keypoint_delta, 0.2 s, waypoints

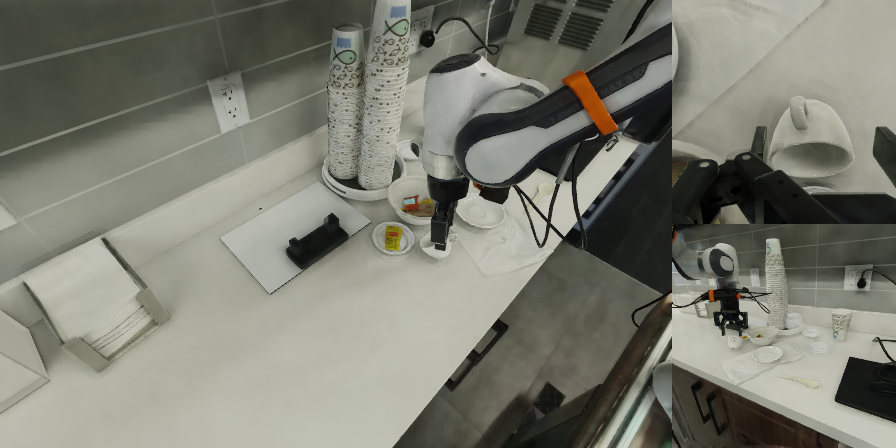R 231 538 464, 17 98 -9, -41 -1 -91, 74. Camera 607, 1 74 67, 100 -1 0

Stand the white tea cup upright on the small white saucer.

R499522501499501508495503499
